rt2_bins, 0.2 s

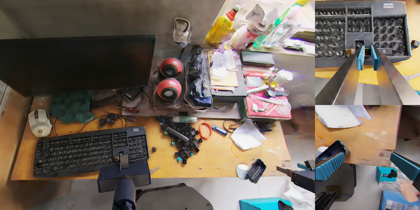R 301 -441 79, 29 -1 -96, -1 -100 1, 91. L 418 220 26, 50 0 -87, 2 -100 1, 14. Camera 386 182 735, 32 -15 -93, -12 -99 12

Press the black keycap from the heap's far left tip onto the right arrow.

0 128 128 128 128 128 128 2 127 128 126 128 128 128 255
